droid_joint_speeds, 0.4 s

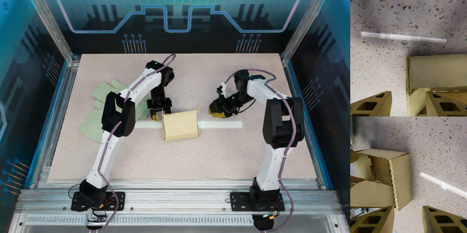R joints 6 114 81 -58 -43 1, 350 -152 80, -8 69 -72, 7 -72 -69, 26. L joints -29 142 128 -92 14 -34, 343 70 52, -35 -8 -93, 13 -99 4, 33. Camera -167 7 946, 50 0 -86, 0 -100 0

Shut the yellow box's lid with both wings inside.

[0.00, 0.00, 0.00, 0.00, 0.00, 0.00, 0.72, 0.00, 0.01, 0.00, 0.00, 0.01, -0.01, 0.70]
